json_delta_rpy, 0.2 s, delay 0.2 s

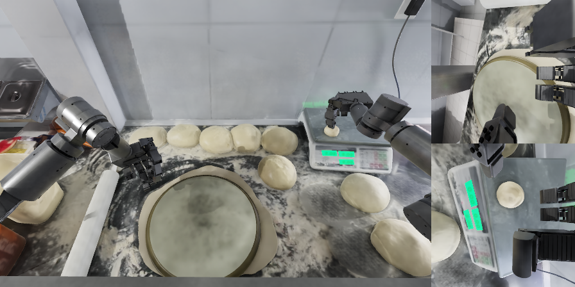R 726 -500 192, 1 0 -100, -68 74 0, 75, tips -59 -50 146, -80 -135 145, -57 -156 143, -5 -90 64. L 444 222 157, -61 -60 -53, 24 50 -83, 47, tips -57 82 129, -64 134 124, -42 161 129, -11 105 31. Base. Camera 59 0 751, 69 1 -72, 1 -100 -1

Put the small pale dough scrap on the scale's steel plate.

{"right": {"position": {"x": -3.1, "y": 0.7, "z": 5.4}, "rotation": {"roll": 0.2, "pitch": -0.1, "yaw": 0.0}, "grip": 0.64}, "left": {"grip": 0.39}}
